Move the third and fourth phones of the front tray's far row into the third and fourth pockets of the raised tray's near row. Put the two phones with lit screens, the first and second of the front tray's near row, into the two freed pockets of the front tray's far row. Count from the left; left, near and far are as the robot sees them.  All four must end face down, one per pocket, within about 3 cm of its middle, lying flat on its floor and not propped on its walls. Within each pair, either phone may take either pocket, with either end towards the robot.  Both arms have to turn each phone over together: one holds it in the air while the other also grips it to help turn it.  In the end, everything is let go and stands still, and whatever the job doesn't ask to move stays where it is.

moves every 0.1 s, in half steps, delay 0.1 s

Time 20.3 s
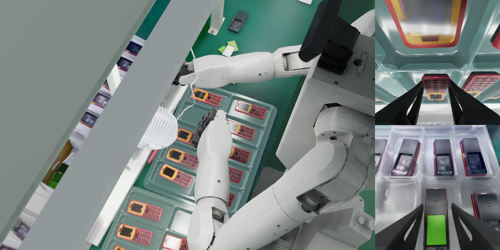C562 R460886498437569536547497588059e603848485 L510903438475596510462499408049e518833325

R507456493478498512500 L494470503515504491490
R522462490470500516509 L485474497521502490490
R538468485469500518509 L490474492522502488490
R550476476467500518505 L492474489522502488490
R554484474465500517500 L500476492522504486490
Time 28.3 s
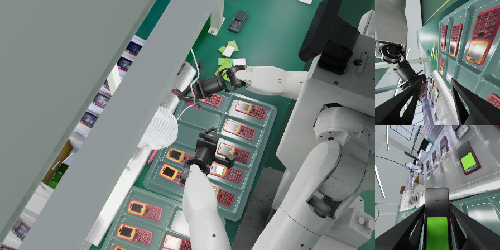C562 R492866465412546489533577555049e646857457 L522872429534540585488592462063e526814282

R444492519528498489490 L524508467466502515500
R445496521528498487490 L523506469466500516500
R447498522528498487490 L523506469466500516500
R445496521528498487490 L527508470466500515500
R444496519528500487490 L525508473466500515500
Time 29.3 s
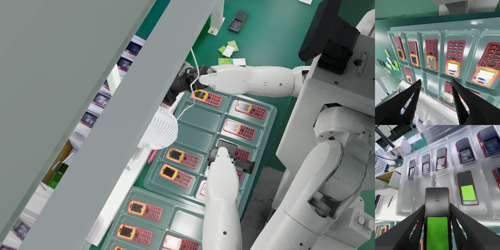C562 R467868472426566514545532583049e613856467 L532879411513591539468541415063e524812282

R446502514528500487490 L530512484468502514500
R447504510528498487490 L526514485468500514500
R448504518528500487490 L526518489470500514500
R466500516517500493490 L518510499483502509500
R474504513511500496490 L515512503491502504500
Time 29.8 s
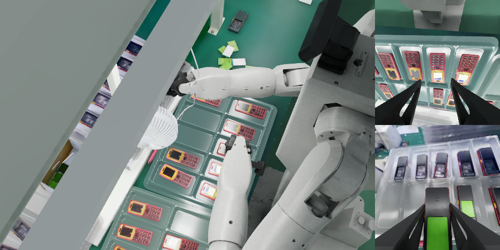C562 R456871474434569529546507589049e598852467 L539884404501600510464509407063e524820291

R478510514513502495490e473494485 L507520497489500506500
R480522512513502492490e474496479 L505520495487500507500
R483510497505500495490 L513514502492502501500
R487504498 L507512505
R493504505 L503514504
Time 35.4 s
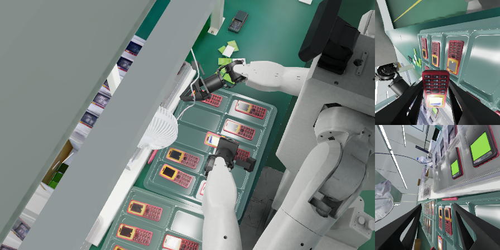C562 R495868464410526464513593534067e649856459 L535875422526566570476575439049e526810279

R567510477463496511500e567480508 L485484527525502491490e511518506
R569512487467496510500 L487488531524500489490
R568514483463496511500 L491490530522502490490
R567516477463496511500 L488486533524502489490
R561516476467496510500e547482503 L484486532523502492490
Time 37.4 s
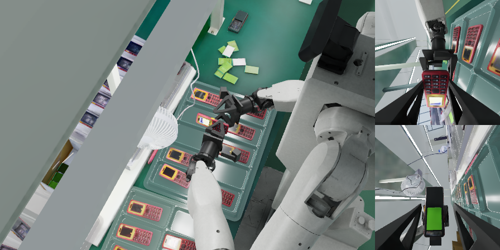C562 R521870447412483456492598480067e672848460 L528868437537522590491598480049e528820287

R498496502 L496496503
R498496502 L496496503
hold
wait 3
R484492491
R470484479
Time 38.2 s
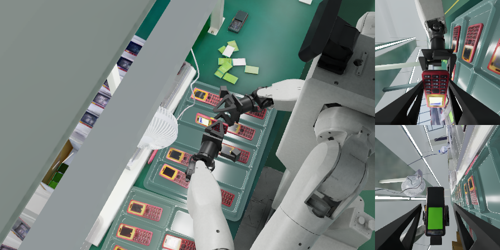C562 R520870447412484456492598481067e672848460 L527867437537522590491598480049e528820287

R468478471
R477482464
R488492470
R492496481
R496498491500500500463
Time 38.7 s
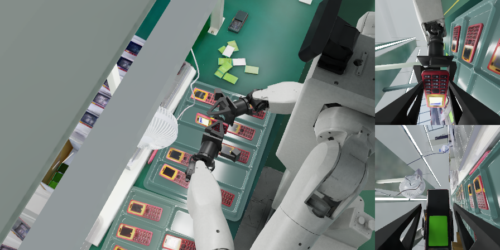C562 R515867442412483456491598480067e668850458 L527867437537522590491598480049e528820287

R499500494500500502463
R501500496500500502477
R501500496500500500481
R499500496500500500481
R499500496498500500481
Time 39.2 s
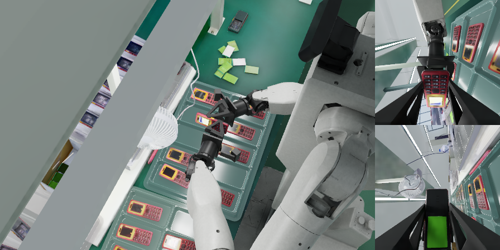C562 R515867442412484456491598481049e668850458 L527867437537522590490598481049e528821287

R499500496515500493490 L500502500513500493490
R501502496530500486490 L502500500530500486490
R502502498537500483490 L509496504539500480490
R506500501535500483490 L511506506535500481490
R504498501535500483490 L509502506535500481490
R504498499536500485490 L507500507535500481490
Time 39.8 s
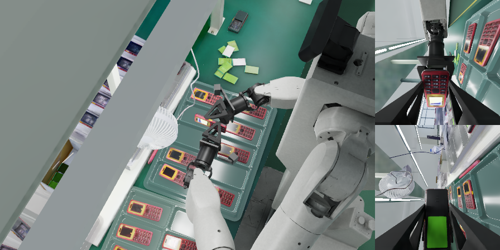C562 R514866442411506455504600507049e670849460 L526866437538493592502600507049e531826291

R502498500521500492490e502498502 L507502505520500488516
R502500498506498497490e501500494 L507504505505500495516
R502498498 L506502501500500500512
R503500495
R504502497
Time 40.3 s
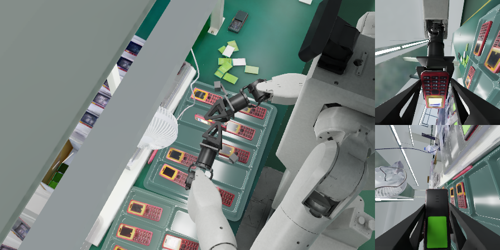C562 R514866442412517457509597521049e671849462 L527866438537478590508598520063e533830295

R502502498
hold
R503498506 L496504489
R507498513 L489506476
R510498519507500497490 L488508468489500504500e509484470
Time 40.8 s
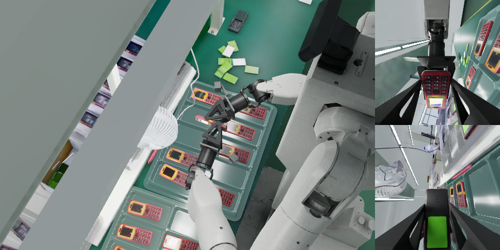C562 R515866442412517456509597520049e671849462 L527866437537478590508597521063e533829294

R508496519515500493490 L489508463478500510500e506472456
R504496522523498492490 L496506456470498514500
R501498526527498491490 L497504454466498516500
R499504529530498488490 L497504450465498517500
R491500530531498490490 L495506450465498517500
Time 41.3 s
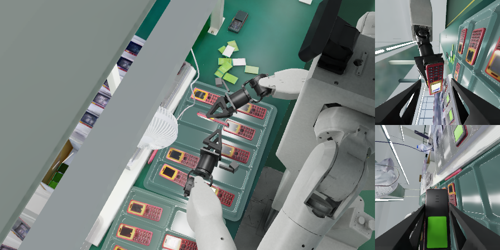C562 R516868447414532460518592535049e672848466 L526869428538504592498600496063e533821283

R488500525529498491490 L499506449465498517500
R486502525529498491490 L501506451465498517500
R487504519527496491490 L499504453466498516500
R486506521529498491490 L498504456466498516500
R484508523529498491490e472508513 L500506455466500516500
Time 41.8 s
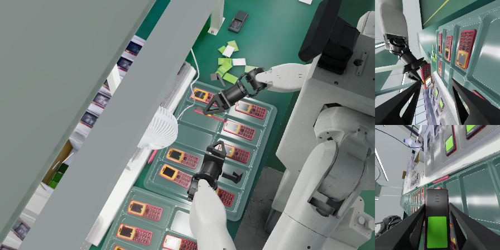C562 R514871453419550469526578557049e667848472 L527872416533540586484592464063e532808273

R483506519529498491490 L502506455467500518500
R483508519529498491490 L502508455465498519500
R483508517527498491490 L504506457465498517500
R481510520527498491490 L506508458466498515500
R482512522529500491490 L505508460466498516500
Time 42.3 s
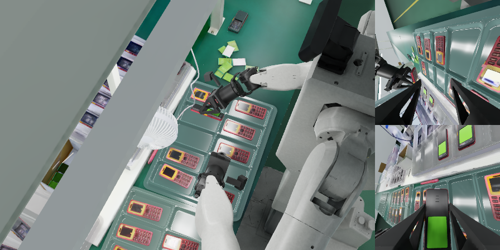C562 R511874457425564482531558575049e660850475 L527875405523570568471571436063e531800268

R483514519528500489490 L506510458466498516500
R483514519528498489490 L509510460466500516500
R481514518529498491490e461504522 L507512462466500516500e507512503
R481514518529500491490 L505512464466498516500e507520507
R483516517528498489490 L514516467468498514500
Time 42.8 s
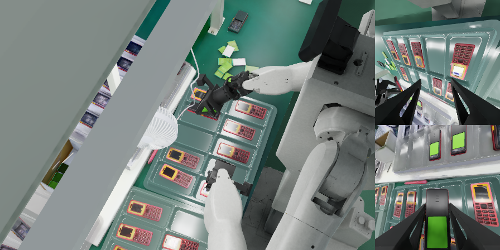C562 R508879460433574499535534587049e652851478 L528879393509591541463541417063e531799267

R485518519528500489490 L518518468468500514500
R483516517529500491490 L513520469468500514500
R486516511529500491490 L509520474468498516500
R491510504515498495490 L508512488481498510500
R491508506509500496490 L508514500491500504500
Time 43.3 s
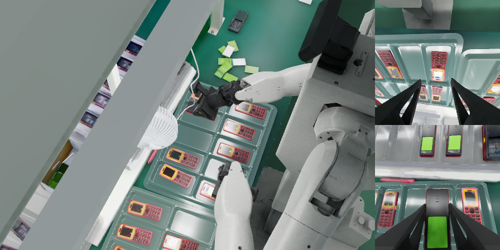C562 R506885463440579517536508593049e644853478 L530884383495599511461509408063e532806271

R496512509511500496490e490508481 L502520491489500506500
R494510509514500497490e492508477 L500522488487500507500
R496514499 L504522497494500503500
R500516498 L501518504
R500518502 L500516500
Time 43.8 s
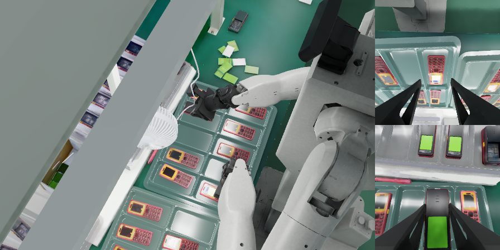C562 R505887464442578522536500593049e642854476 L531887382491600504460501408063e532810274

R501516504 L502518500
R501516504e505504483 L502518500
R501514504e504506479 L502516502
R502512500 L502510502
L502504502
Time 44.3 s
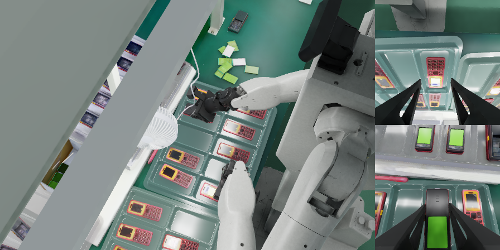C562 R505891465442578522536500593049e643854474 L531891382491599504460500408063e533811274

hold
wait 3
R503512506 L504518499
R506524509 L508532499500502500500
R506532511 L511542496
R506532511e507500493 L509540496
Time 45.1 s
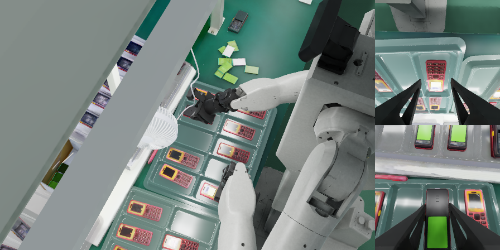C562 R505894465442578522536501593049e643854473 L531895382491599505460501408063e534812275

R505534507e506502489 L504536497
R507538503 L500534500
R502528500 L500526502
R500518500 L502518502
R498508500500500500514 L500508500500502500467
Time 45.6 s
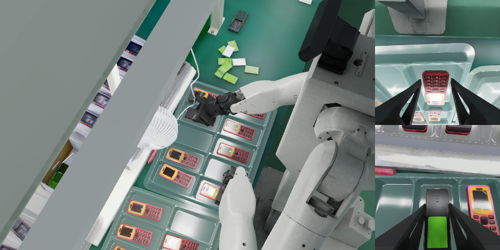C562 R506902467442579523536499593049e644854473 L532903382491599504460500408063e535815276

R498502500498500500511 L502504500500502500467
R500500500498502500509 L500502500500500500481
L500500500500500500482
L500500500500500498482
hold
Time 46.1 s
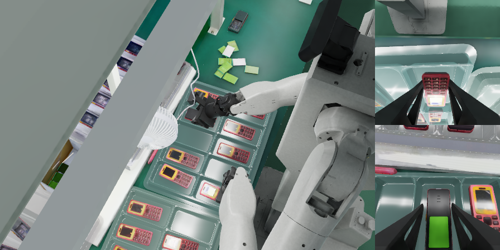C562 R506902466442578522536500593059e644854472 L532904382491599505459500409049e535815276

R500480500 L498480500
R500460500 L500462500
R497458496489500504500 L500460498506500497490
R499470494478500510500 L493460503515500495490
R505478495470500514509 L488460502519500492490
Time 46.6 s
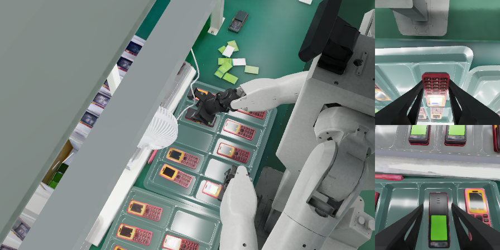C562 R505895466440578519537506593059e645854472 L534899383494599508460505409049e535813275

R509476492466500515509e535492502 L488458502521500490490
R511474496466502515505e538492505 L488458510522502490490
R511470494464502515500 L484460513522502490490
R512472490464502515500 L483462519522500490490
R514476485466502515500 L484464521522500490490
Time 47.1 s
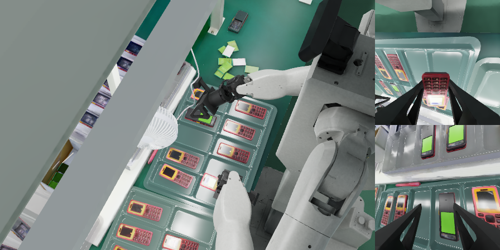C562 R505888464429571495534540585067e652853473 L532890387504596529460528413049e533803268

R513476483464502515500 L484466525524502489490
R513476481464500515500 L482468526524502489490
R513478483464502515500 L481472528522500490490
R515478481464502515500 L479474530522500490490
R516480479464502515500 L479476530522500490490
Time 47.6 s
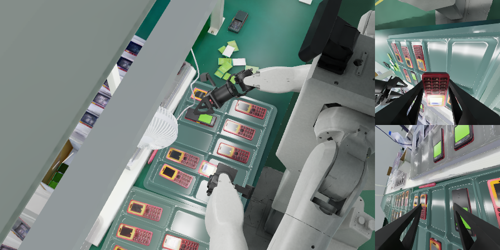C562 R507881460420555476527569567067e659851470 L530881395515585550463552423049e533799266

R516480475464502515500 L482476532524500489490e504504499
R513484473462502515500 L482478532524500489490e505510503
R513484473462502515500 L488482533524500487490
R514490477464502513500 L492486534522502488490
R516490475464502513500 L489484539524502487490
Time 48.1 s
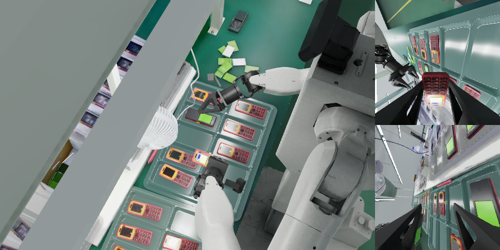C562 R510875454413532462515590540067e665850465 L526875404523570567469571437049e532800267

R513492473464502515500 L485480541526500487490
R513492473462504515500 L483480542524500489490
R511494473462504513500 L483482540524502489490
R511494471464502513500 L483480542526502489490
R508496468464502515500 L481482542524500489490
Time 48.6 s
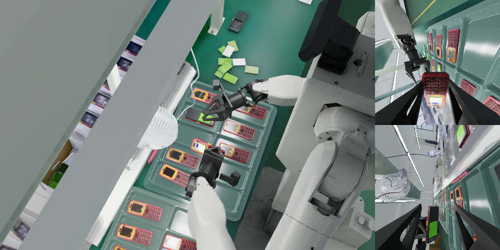C562 R513871448410505458501600509067e668851456 L524871413532550581478587455049e532806271

R506498468464502515500e495506450 L483482542524500489490
R506502477477500506500e495504462 L489488529515500493490
R500502478485500505500 L488488525513500495490
R498498480485500507500 L488486525515502493490
R497502484487500505500 L486486523515502493490
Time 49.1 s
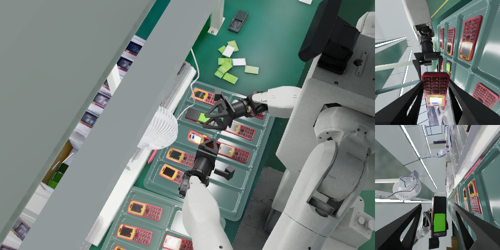C562 R513870442410487460491599487067e667851448 L521869420535534587485594470049e532812276

R498504488490500502500 L492488522511500496490
R497496486494500503500 L493492516508500499490
R495496487 L492492512506500499490
R493496485 L494490513506500497490
R491496485 L492488514507500497490
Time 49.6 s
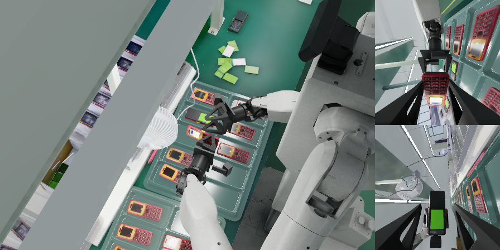C562 R513870439410483460490598481067e666852446 L520868424537526589488597477049e532816279

R492494487 L492488512508500499490
R493498493 L494492509
R496498499 L495492505
L496492503e490494502
L494492503
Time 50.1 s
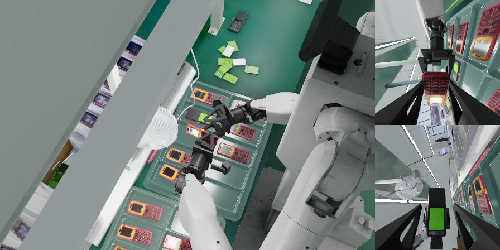C562 R512869437410483460490598481067e665852444 L519867426537522590489597480049e532817280

L494492501
L496496499
hold
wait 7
R484492489
R468484480
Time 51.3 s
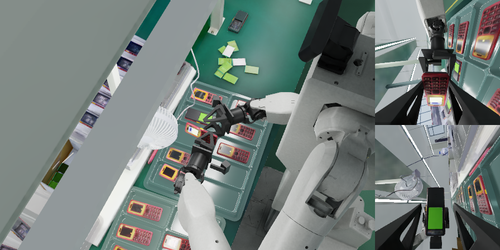C562 R511869437410483461490598481067e665852444 L518867426537522590489597481049e531816280

R466480472
R476484470
R488494480
R493496485
R499500492498500500463
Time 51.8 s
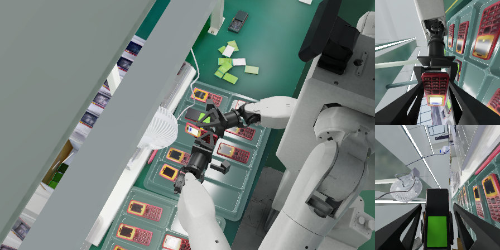C562 R506866431410483460490598481067e660854441 L518867426537522590489597481049e531816280

R500500498498500500463 Le492494501
R500500500500500500477 Le492494501
R500500500500500500481 L496496501
R500498500500500500481 L500500500
R502498500500500500481
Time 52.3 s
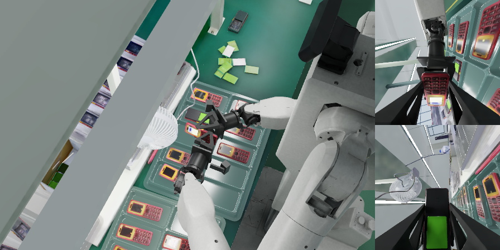C562 R505866431410483461490598481049e660854441 L518867426537522590489597481049e530816281

R502500500513500493490 L500500502515500491490
R502502500530500484490 L502500502530500484490
R502502502535500481490 L505498505537500479490
R505498503534500484490 L509506506535500481490
R506500501535500481490 L507504507535500481490
R505498503535500481490 L507502507535502479490
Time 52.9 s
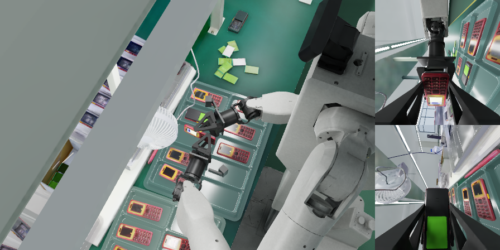C562 R504866430409506459503600507049e662853443 L517866425538493592502600507049e533822284

R503498504521500490490e504498497 L507504507520502488515
R503496504e500500492 L505502507506500497515
R502494498 L505500505500500500513
R503498495
R501500496
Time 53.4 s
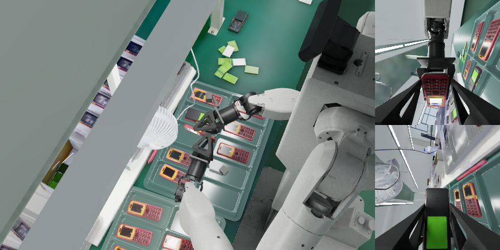C562 R505867431410517461510598520049e662853444 L518866426537478590510598519063e535827289

R501500496
L504502499
R505498505 L495506487
R508496513 L489508476
R510496519509500496490 L484508466489500506500
R508496523521500492490 L481514463478500512500
R505500526530498488490 L475508452470500516500
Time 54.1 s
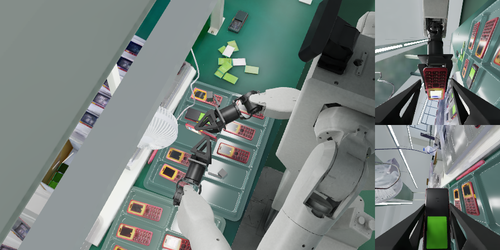C562 R506866432410520461512597523049e663853444 L517868422538483591507599515063e534824286

R501504528536496485490 L470496449469500518500
R493506528538496485490 L468488447467500518500
R486502525538496487490 L468488447467500518500
R483508517536496487490 L472484448469500518500
R481512518536496485490 L474480448467500518500
